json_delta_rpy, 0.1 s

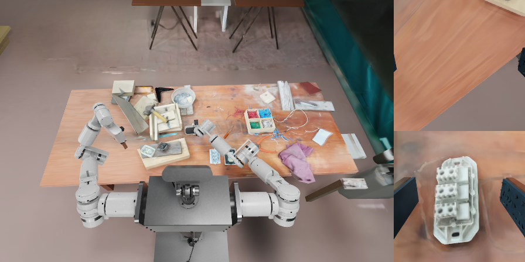R 620 -31 70, 64 6 -77, 10 -99 0, 64. L 408 426 227, -6 -2 -100, -66 -75 6, 94. Camera -165 -22 1336, 51 -1 -86, -1 -100 1

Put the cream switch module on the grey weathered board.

{"right": {"position": {"x": 2.5, "y": -0.1, "z": -4.2}}}
